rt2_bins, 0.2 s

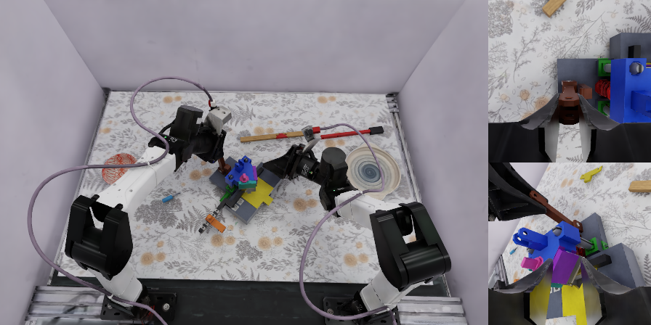R 391 -55 140, 54 82 -18, 51 -49 -71, 31. L 430 101 133, 49 -50 -71, -61 -78 13, 18. Camera -5 10 909, 46 2 -89, 2 -100 0

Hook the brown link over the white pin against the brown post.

0 128 128 128 128 128 128 171 125 124 128 139 120 128 255
